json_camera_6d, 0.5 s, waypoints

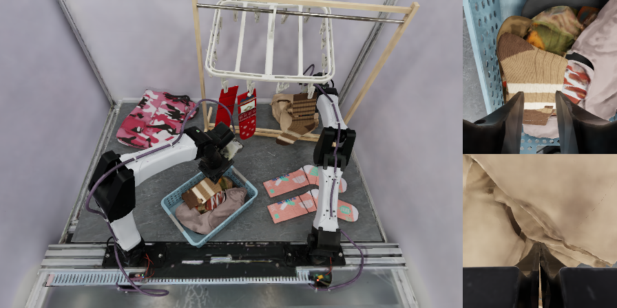R 321 -183 1132, -14 -1 99, 98 -13 14, 0. L -65 85 883, 19 39 90, 70 59 -41, 31. Camera 891, 2 -57 -82
{"right": {"position": [0.321, -0.183, 1.132], "rotation": [-0.128, -0.991, -0.030, 0.982, -0.131, 0.139], "gripper": 0.000}, "left": {"position": [-0.065, 0.085, 0.883], "rotation": [0.690, -0.705, 0.160, 0.698, 0.591, -0.405], "gripper": 0.031}}

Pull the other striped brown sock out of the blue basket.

{"right": {"position": [0.320, -0.182, 1.135], "rotation": [-0.128, -0.991, -0.038, 0.981, -0.132, 0.138], "gripper": 0.000}, "left": {"position": [-0.065, 0.085, 0.883], "rotation": [0.690, -0.706, 0.160, 0.698, 0.591, -0.405], "gripper": 0.030}}
